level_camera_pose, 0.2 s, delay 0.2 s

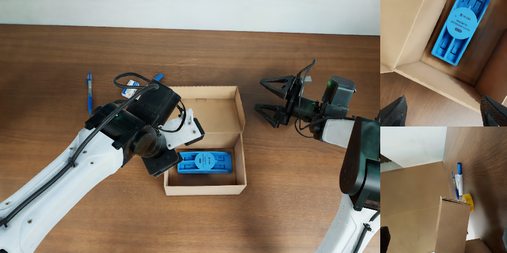R 204 721 410, -90 13 42, 5 98 -21, 98. L -38 658 229, 25 95 18, 46 5 -89, 61. Camera 811, 2 91 40, 100 -2 0
R551680352410513542505598479098 L490664307525595518546505411061

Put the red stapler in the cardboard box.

R551680352411514543505598479098 L475663309518594528577504437061
